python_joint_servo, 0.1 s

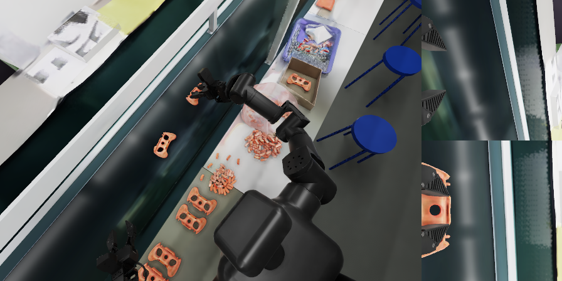R joints -27 -46 11 -91 -58 57 -11, 637 -399 93, 73 4 -68, 6 -100 0, 43. L joints 46 51 34 -138 60 37 7, 412 323 105, 79 -21 -58, -26 -97 0, 59. Camera 164 23 1018, 22 -26 -94, -75 -66 0
right.servo_j([-0.479, -0.808, 0.187, -1.588, -1.014, 0.988, -0.193])
right.gripper.move(0.043)
left.servo_j([0.808, 0.888, 0.590, -2.404, 1.054, 0.643, 0.114])
left.gripper.move(0.059)

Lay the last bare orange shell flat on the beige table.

right.servo_j([-0.447, -0.796, 0.180, -1.670, -1.007, 1.022, -0.180])
right.gripper.move(0.028)
left.servo_j([0.820, 0.885, 0.605, -2.394, 1.047, 0.636, 0.100])
left.gripper.move(0.060)
